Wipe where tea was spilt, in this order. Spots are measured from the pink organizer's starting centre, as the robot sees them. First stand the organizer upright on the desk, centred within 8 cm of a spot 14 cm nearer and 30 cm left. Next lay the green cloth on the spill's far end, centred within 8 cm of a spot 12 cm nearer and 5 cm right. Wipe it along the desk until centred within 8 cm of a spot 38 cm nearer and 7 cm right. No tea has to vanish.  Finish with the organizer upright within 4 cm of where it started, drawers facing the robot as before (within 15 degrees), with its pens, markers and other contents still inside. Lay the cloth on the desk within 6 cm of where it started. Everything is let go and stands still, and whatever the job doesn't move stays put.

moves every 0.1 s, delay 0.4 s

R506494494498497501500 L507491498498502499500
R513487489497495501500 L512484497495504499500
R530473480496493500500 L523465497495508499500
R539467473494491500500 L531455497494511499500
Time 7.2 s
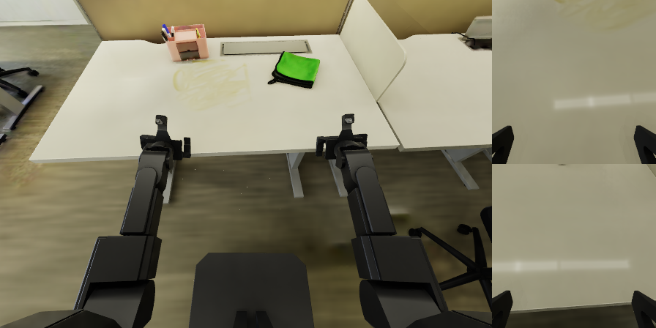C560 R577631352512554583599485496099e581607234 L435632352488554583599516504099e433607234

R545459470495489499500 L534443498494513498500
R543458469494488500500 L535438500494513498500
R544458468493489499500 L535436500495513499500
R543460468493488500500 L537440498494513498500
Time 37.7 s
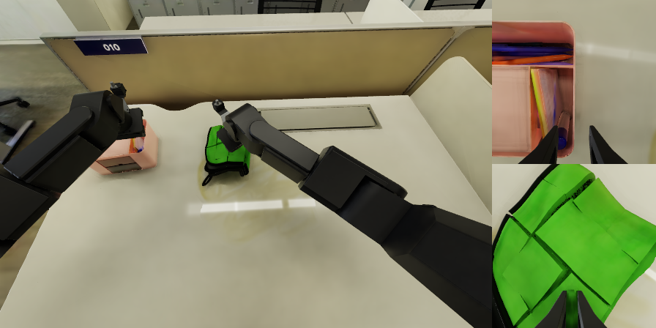C560 R490624343480591536580494560009e565585283 L420612341493594533598500518025e387566258

R499520497
R497509497
R493502497
R493502497
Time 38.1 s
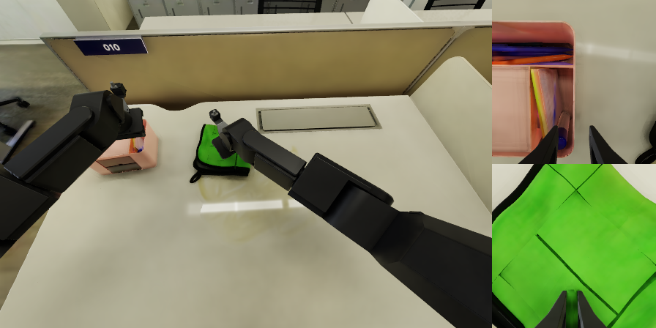C560 R485636342474590535581500559009e561587281 L420612341493594533598500518025e387566258

R493502497
R493501497
R495501498
R498501499
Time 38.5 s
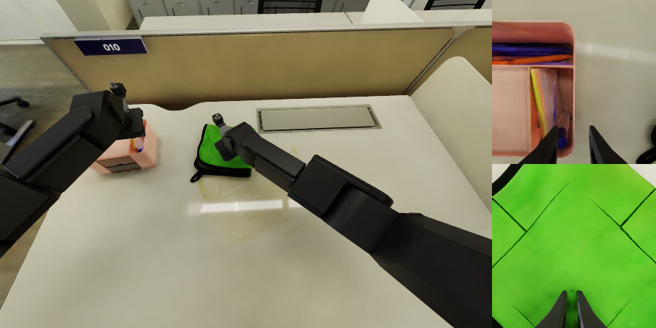C560 R485638342475590535581500559009e560588281 L420612341493594533598500518025e387566258

hold
hold
hold
R501503486
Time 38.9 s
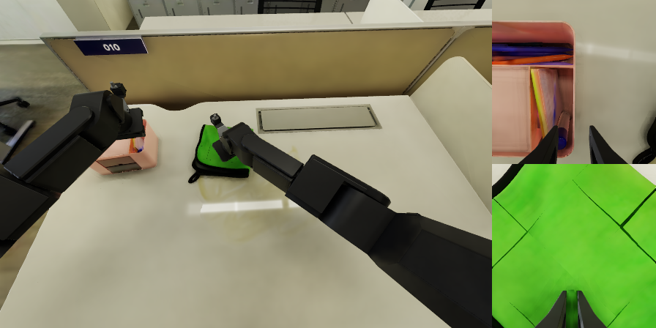C560 R484638342475591534581500559009e559588281 L420612341493594533598500518025e387566258

R501504473
R501504457
R506504453
R510503452
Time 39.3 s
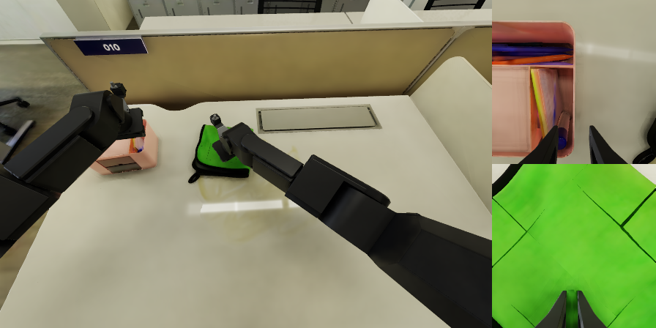C560 R484638342476591535581499559009e560589279 L420612341493594533598500518025e387566258

R509501453
R507501452
R507501452
R507500451
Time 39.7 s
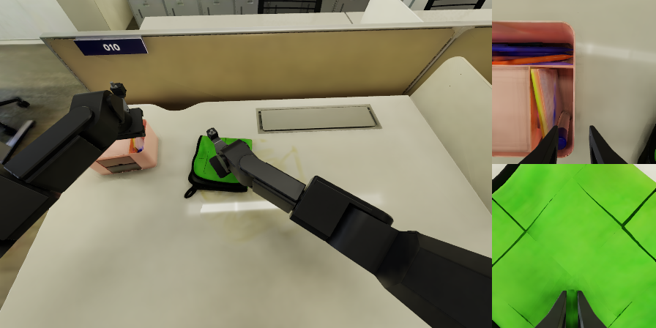C560 R483638324475590535581500559009e562595270 L420612341493594533598500518025e387566258

R507500452
R507500452
R507501452
R508502452
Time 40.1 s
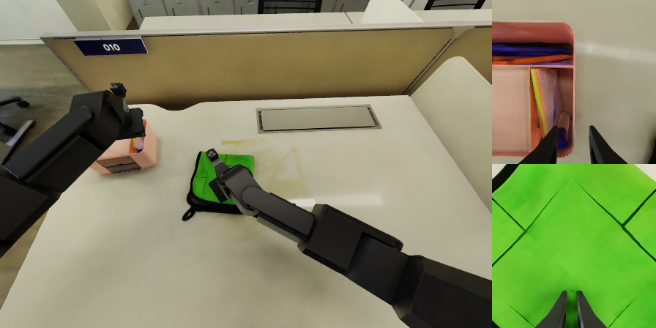C560 R484639306475590535581500559009e566600259 L420612341493594533598500518025e387566258

R508502452
R507501463
R506501473
R507500489e506501487
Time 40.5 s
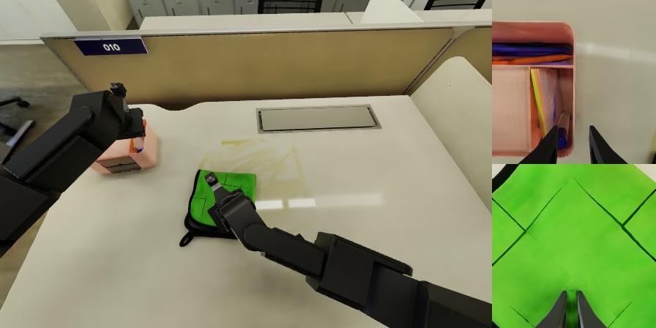C560 R485639288475590535581499559009e569604248 L420612341493594533598500518025e387566259

R507501496e506500492
R507502499
R506501502
R506501502
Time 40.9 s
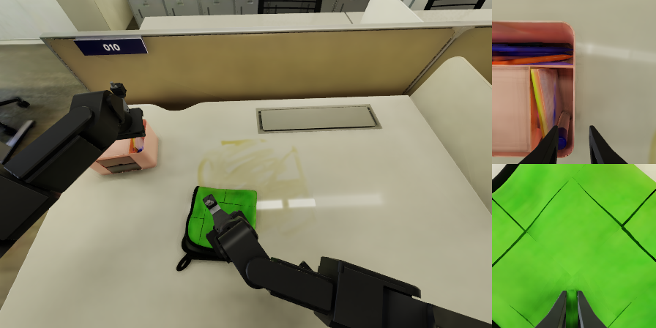C560 R485639277474590535580500560009e570606240 L420612341493594533598500518025e387566259

R506501502
R506501502
R505501501
R503501500
hold
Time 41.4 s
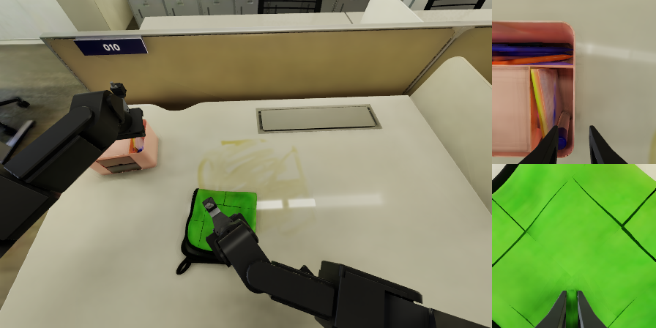C560 R485639276474590534580500560009e570606239 L420612341493594533598500518025e387566259

hold
hold
R500487500
R500473500
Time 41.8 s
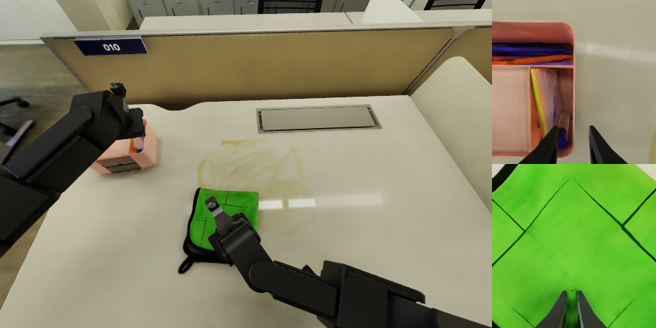C560 R486639276475590534580500560009e571606239 L420612341493594533598500518025e387566259

R496453503506499506492
R493439506512499511492
R495433505516499514492
R495434502518499516492e503501488
R503445504518499515492e511500486
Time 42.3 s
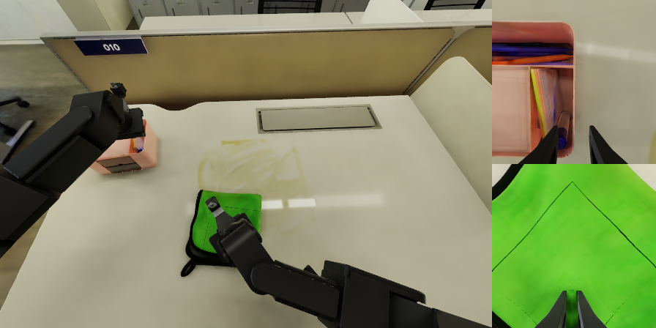C560 R488632275476591534581499559009e572606239 L420612341493594533598500518025e387566259

R509457502514500514492
R529471514507502506492
R540478522500503501492
R550482533500504500492
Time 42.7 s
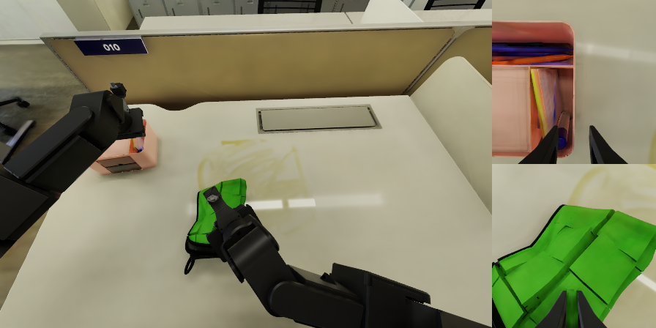C560 R488607278459572556580500560009e577604238 L420612341493594533598500518025e387566259

R556487537501505500492e551477511
R561493536500505499492e555472505
R560494536499506499492
R560493537501506498492
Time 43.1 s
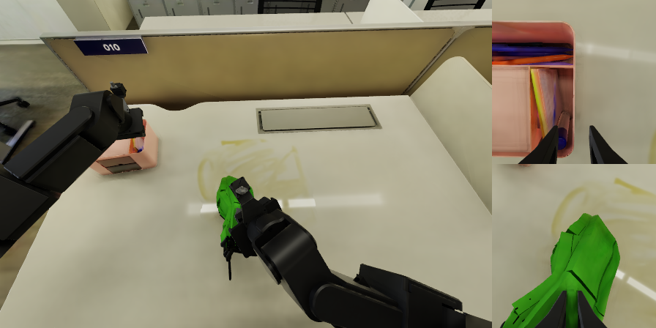C560 R502603284460572556582501557009e589600238 L420612341493594533598500518025e387566259

R558492538501505499492
R559494536499505498492
R562496538500506497492
R562498540500506497492
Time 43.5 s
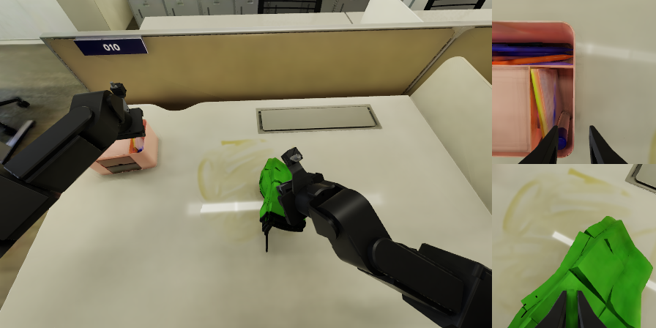C560 R527603297465575556586502551009e610588240 L420612341493594533598500518025e387566259

R564501538498506496492
R564500540499507496492e521470495
R564500540498507497492e516475496
R564502539497507498492
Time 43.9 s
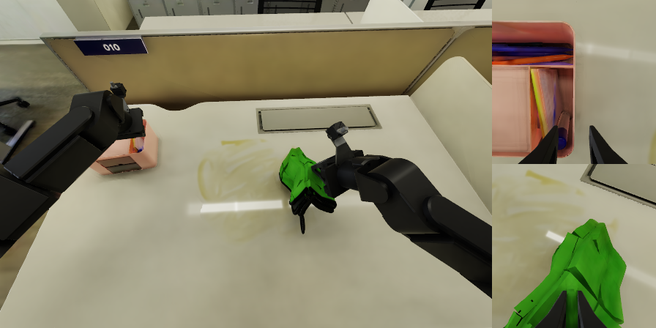C560 R549602308468577555588504547009e627572239 L420612341493594533598500518025e387566259

R567502539498508496492
R563504530497507495492
R556509519496506496492
R550515507494504494492
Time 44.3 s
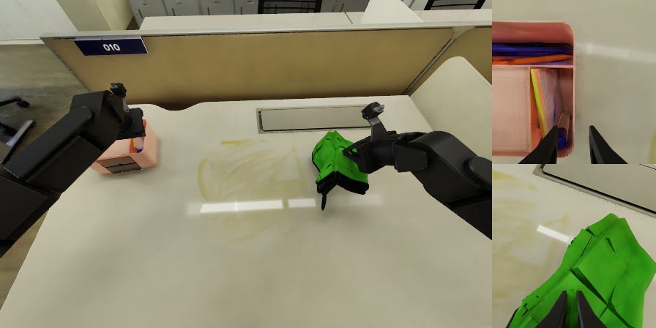C560 R573603321474581553591502542009e635560237 L420612341493594533598500518025e387566259

R549519499492503492492
R546519496492502492492
R545521494492502492492
R544521494492502492492
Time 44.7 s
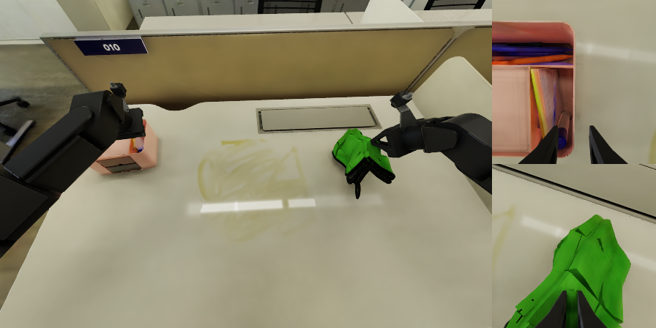C560 R595607328483585549593497537009e639552236 L420612341493594533598500518025e387566259

R544521493493502492492
R531520498495502495492e498504501
R518519501497502498492e496510503
R491524508501501506492
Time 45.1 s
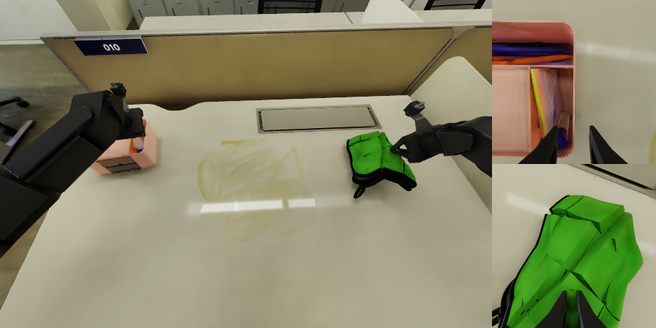C560 R612614325492592539593492537009e641547236 L420612341493594533598500518025e387566259

R471530512504500512492
R467537511503500512492
R473539507502500509492
R486535504500501505492
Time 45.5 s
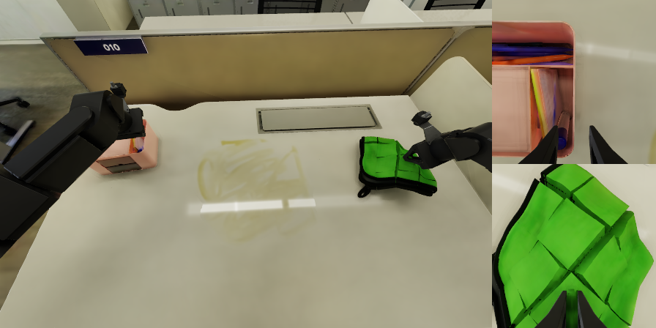C560 R621621324497593536593490536009e641549236 L420612341493594533598500518025e387566259

R493532501
R496520501
R495509501
R493502503
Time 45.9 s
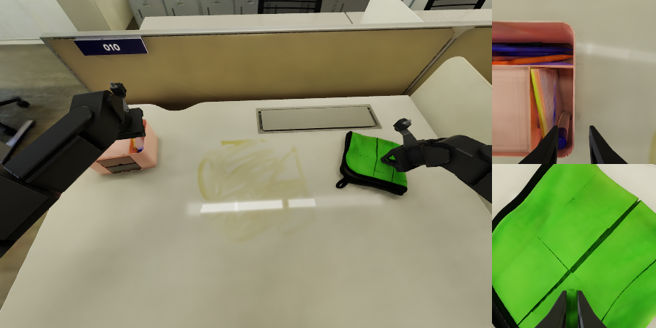C560 R612633328485590540594500535009e637557239 L420612341493594533598500518025e387566259

R493502503
R493502503
R493502503
R494502502
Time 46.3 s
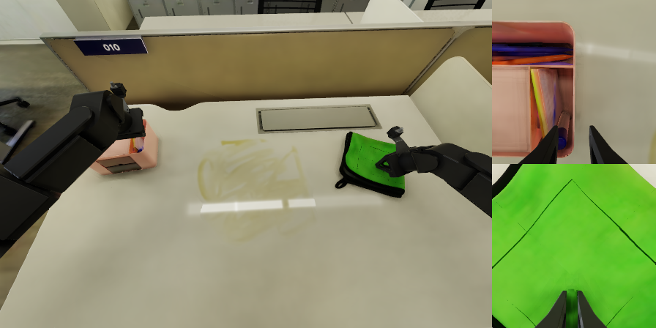C560 R613638327486591539594500534009e635560240 L420612341493594533598500518025e387566259

R495502502
R498501501
hold
hold
hold
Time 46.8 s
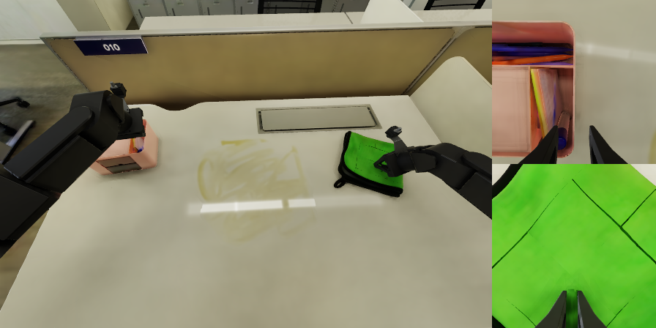C560 R612638328485591539594501535009e635560240 L420612341493594533598500518025e387566259

R500500500500500500514 L499506503
R500500500500500500512 L499513506500501499500
R499500500500500500510 L497520507
L495525506
R499488499 L497527506e506504506
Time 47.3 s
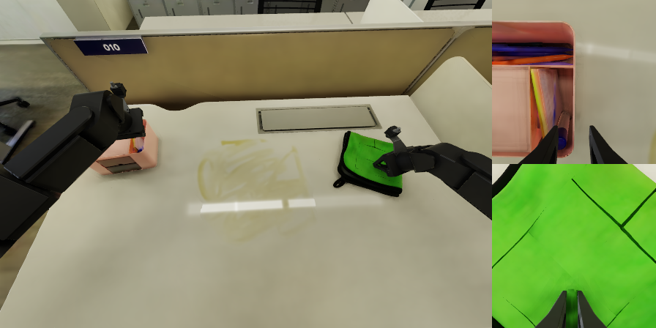C560 R612638328485591539594501535010e635561240 L420611341493594534598500518025e388566259

R500475499 L497527506e506504506
R499459497503499501513 L495527505498500501493
R504449495506500501513 L496525507498499500493
R504453488507499501529 L497519503498499500492
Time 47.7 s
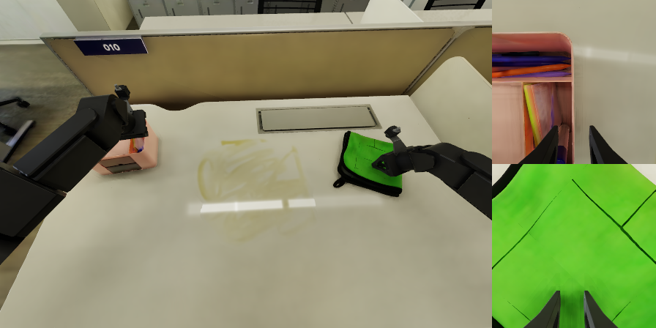C560 R612638327485591538594500535019e635559240 L420618345495594535599499517025e389568260

R500460486508498502523 L498513502
R498463484507499503533 L498507501499499500495
R499462484507499503523 L499506500
R499463486507498502530 L500505500499499500486
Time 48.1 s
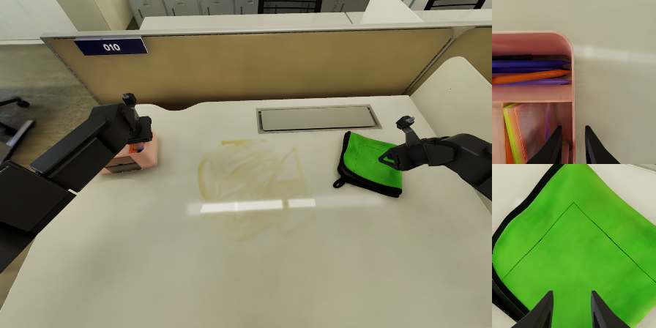C560 R612623326484588544594500534041e639552235 L419626347495594534599500516017e391569261

R500466486506499501520 L500505500499499500488
R498474489505499501518e506476487 L500505500
R498481491503498501509e504482490 L500504499
R497489496502499501505 L500498499497500500500
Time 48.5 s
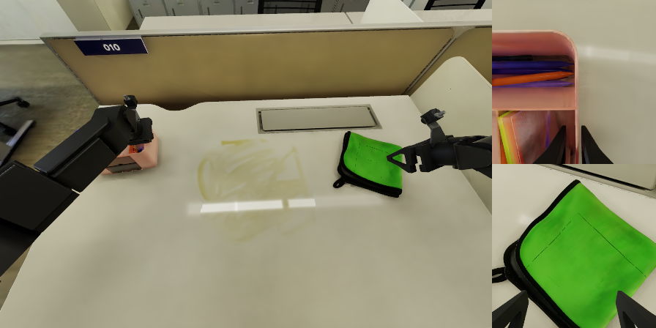C560 R611610321480582553594501535082e644542227 L419626347495594534599500516001e392570261

R500494497 L500492498496500501499
R499495499 L500486499497500502498
R501496499 L500482501498500501498
R500495499 L500484503
